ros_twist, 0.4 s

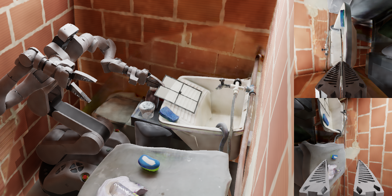R 328 -344 292, 94 -2 -35, 35 -3 94, 119. L 497 229 16, 96 0 -27, -27 0 -96, 4. Camera 983 -1406 1088, -28 78 -56, 94 34 0

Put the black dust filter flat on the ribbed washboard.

right_twist: {linear: {x: 0.000, y: 0.000, z: 0.000}, angular: {x: 0.00, y: 0.00, z: 0.00}}
right_gripper: {position: 0.119}
left_twist: {linear: {x: 0.000, y: -0.001, z: -0.001}, angular: {x: 0.00, y: -0.01, z: 0.00}}
left_gripper: {position: 0.000}
